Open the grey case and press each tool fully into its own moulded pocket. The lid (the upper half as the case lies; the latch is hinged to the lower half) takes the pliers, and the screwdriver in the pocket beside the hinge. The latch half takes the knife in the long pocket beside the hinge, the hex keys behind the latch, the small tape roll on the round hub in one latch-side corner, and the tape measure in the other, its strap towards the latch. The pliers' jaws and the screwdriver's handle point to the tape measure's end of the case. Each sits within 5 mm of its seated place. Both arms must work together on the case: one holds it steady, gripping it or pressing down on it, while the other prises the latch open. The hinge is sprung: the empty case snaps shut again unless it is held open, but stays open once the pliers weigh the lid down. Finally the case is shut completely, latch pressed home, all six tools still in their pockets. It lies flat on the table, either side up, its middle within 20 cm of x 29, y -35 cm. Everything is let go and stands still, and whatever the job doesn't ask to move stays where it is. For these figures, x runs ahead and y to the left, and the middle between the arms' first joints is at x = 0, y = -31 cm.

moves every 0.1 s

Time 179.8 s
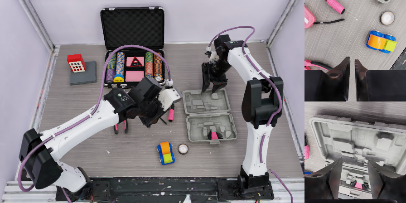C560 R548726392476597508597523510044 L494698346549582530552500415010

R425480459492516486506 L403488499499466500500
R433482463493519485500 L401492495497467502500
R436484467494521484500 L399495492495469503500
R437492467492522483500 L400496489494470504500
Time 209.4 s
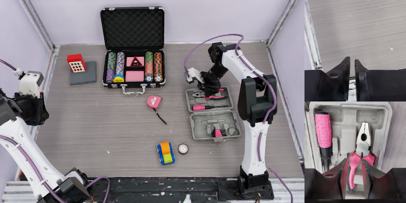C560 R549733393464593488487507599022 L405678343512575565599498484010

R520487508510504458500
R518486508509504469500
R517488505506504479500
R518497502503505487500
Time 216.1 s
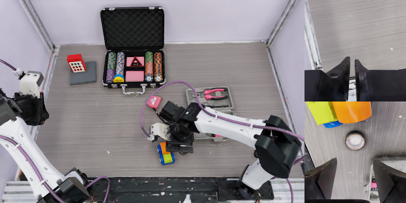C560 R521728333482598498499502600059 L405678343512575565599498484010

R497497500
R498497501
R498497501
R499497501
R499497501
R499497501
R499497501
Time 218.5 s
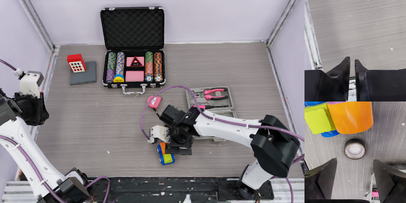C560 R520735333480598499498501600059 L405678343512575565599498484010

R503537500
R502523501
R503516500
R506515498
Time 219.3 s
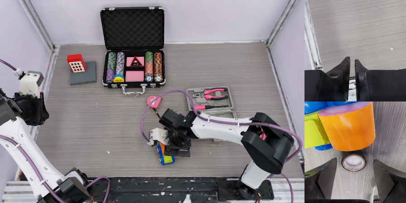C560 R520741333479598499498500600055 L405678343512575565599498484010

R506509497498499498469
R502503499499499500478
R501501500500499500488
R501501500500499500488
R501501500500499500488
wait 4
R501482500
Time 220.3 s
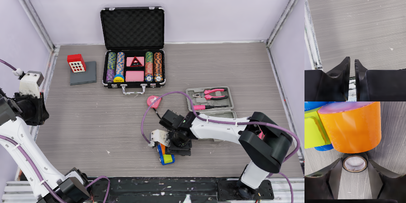C560 R520742332481598498498501600041 L405678343512575565599498484010

R501463500
R517453506500506500490
R531445514501513502490
R555456523501523502490
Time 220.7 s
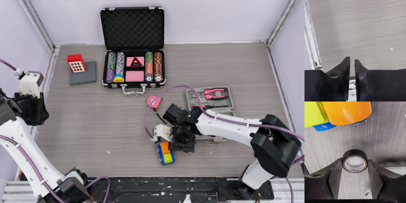C560 R526733335480598500505501600041 L405678343512575565599498484010

R572470526500528501490
R581483524499530499490
R584492519497530498490
R582493518497529499490
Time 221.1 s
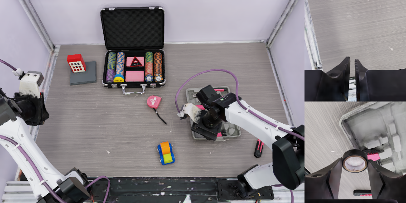C560 R551728346482598508539500592041 L405678343512575565599498484010

R579492520498528500490
R567499516499524501490
R554507513499519501490
R529506507499509502490
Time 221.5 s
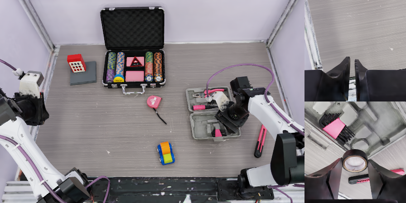C560 R573729352486598512564500577041 L405678343512575565599498484010

R512506504499503502490
hold
R498498501
R498498500
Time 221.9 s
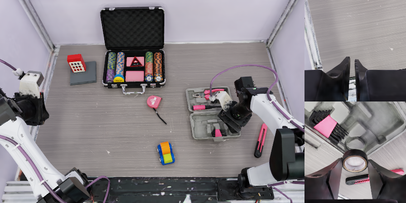C560 R575730352485598512565501576041 L405678343512575565599498484010

R499498500
R499498500
R500498500
R500498500
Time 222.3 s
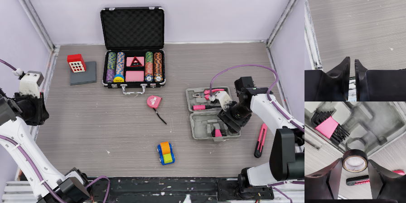C560 R574730352484598512564502576041 L405678343512575565599498484010

R501498500
R501498500
R501498500
hold
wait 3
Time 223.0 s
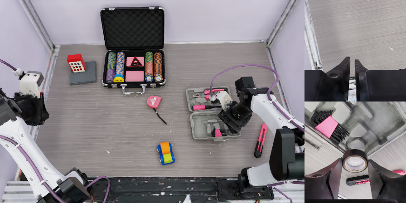C560 R574730352484598511565502576041 L405678343512575565599498484010

hold
R500498501
R500498501
R500498502
R500498502
R500498502
R500498502
R500498502
R500498502
hold
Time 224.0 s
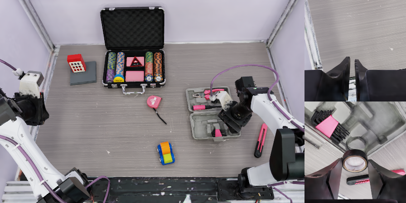C560 R574730352484598511565502576041 L405678343512575565599498484010

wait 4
R499507504
R499514507
R499514507
R499513506
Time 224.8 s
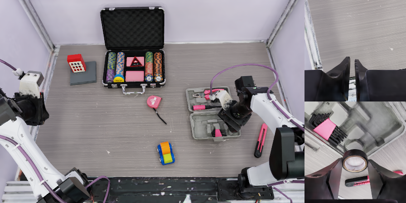C560 R574730354484598512565501576041 L405678343512575565599498484010

R499514503
R499515501
R499518500
R499521498
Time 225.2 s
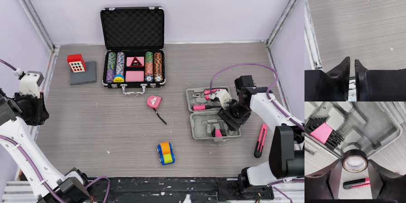C560 R574731355484598515565500576041 L405678343512575565599498484010

R499520496496500500490
R499519494496500500490
R499516494496500500490
R499514494497500500490
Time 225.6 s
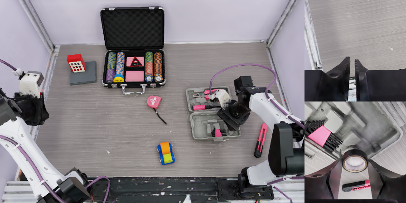C560 R574733356484598514565500576041 L405678343512575565599498484010

R499514493496500500490
R499514493496500500490
R499512493496500500514
R499508496498500500505
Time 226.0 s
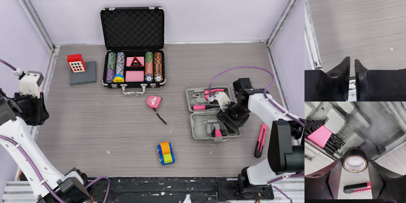C560 R574736354484598511565502576046 L405678343512575565599498484010

R499503499
R499500500501500500495
hold
hold
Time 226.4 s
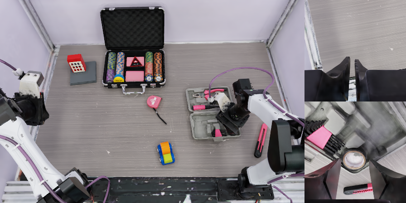C560 R574736354484598511565502576046 L405678343512575565599498484010

hold
R500491500
R500483500
R500483500
R500484502
R499486505502500500480
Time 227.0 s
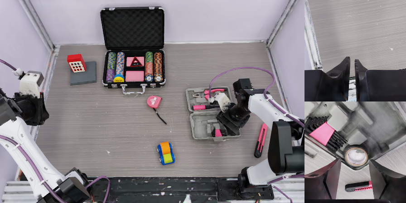C560 R574735353484598510565503576043 L405678343512575565599498484010

R499489507502500500480
R499489507502500500486
R499489507
R499493506
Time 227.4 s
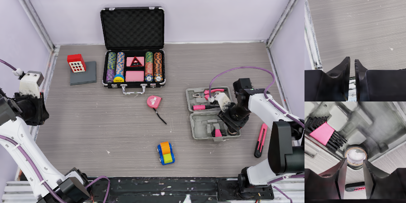C560 R574735353484598510565503576026 L405678343512575565599498484010

R499496506
R499499506
R499499506
R499499506
R499499504
R499499503
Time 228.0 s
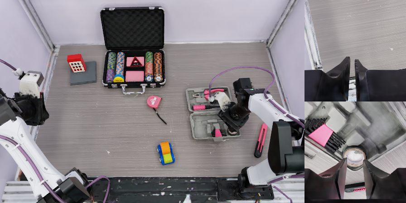C560 R574735354484598511565502576026 L405678343512575565599498484010

R499499503
R500499502
R500499502
R500498503
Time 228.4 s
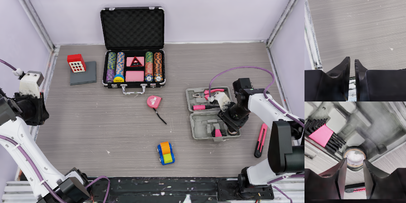C560 R574735354484598511565503576026 L405678343512575565599498484010

R500498503
R500498503
R500498503
R500498502
hold
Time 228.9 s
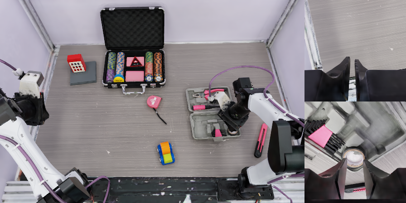C560 R574735354484598511565502576026 L405678343512575565599498484010

hold
R500504500
R500509500
R500508500
R501508498
R501512494
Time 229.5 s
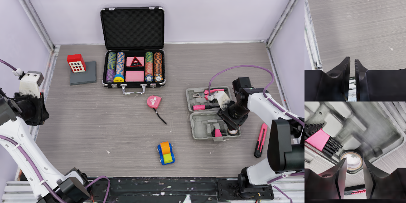C560 R574735356484598513565501576026 L405678343512575565599498484010

R501516491497500500500
R501516490496500500500
R501514489496500499500
R501510489497500500500
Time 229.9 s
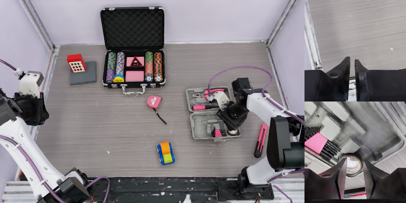C560 R574737357484598513565501576026 L405678343512575565599498484010

R501508489497500500500
R501503490
R501498492498500499500
R503480491498502499500
R505462491497504499500
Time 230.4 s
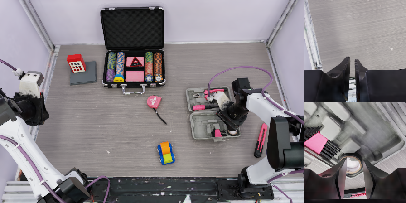C560 R574736356484598512565502576026 L405678343512575565599498484010

R514458488496515499520
R523461487495525499520
R534476480492537498514
R542486475489544498500
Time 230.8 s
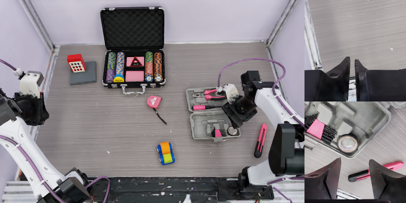C560 R579727355487598513580503559046 L405678343512575565599498484010

R543489476489547497500
R542489479490548497500
R541489481491549497500
R540491481490549498500
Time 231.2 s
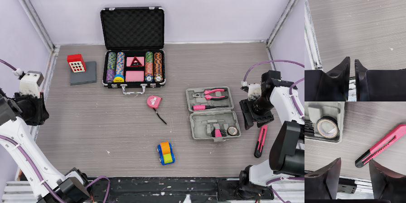C560 R592724350494599510599505516046 L405678343512575565599498484010

R540493479489549498500
R540494479489549498500
R531506482490540498500
R523519485492530498500
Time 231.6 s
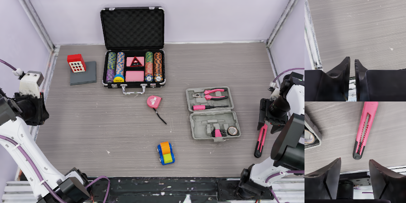C560 R604724346498600504596503471046 L405678343512575565599498484010

R511518489494518499500
R506513492496510499500
R504507492497506499500
R504504492498504499500
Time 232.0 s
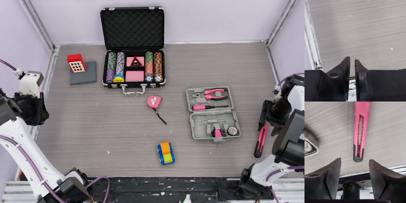C560 R605727346498600502593502462046 L405678343512575565599498484010

R504504491497503499500
R503504491497502499500
R503504491497502499500
R501503494
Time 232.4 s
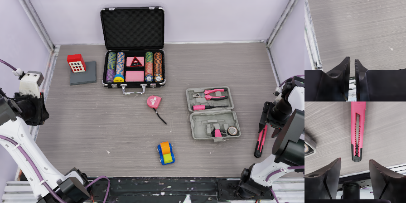C560 R606728344499600500592501460046 L405678343512575565599498484010

R501501497
hold
hold
hold
R500512500
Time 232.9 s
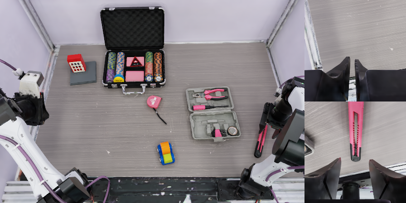C560 R606728344499600499592500460046 L405678343512575565599498484010

R501524500
R501536500
R502540502
R503531505
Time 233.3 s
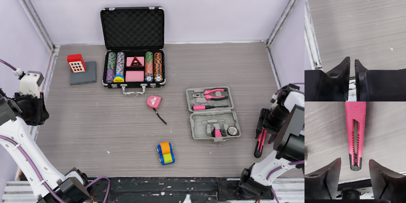C560 R605738341498600496591501459046 L405678343512575565599498484010

R504520508504500499500
R505509509504500499500
R504504507503500499500
R501502504
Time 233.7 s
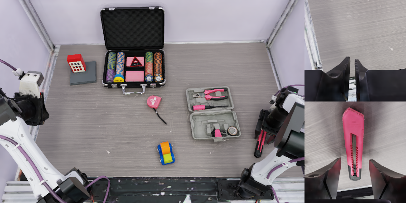C560 R606742343499600499591500459046 L405678343512575565599498484010

R500502502
R499501501
hold
R499501501500499501465
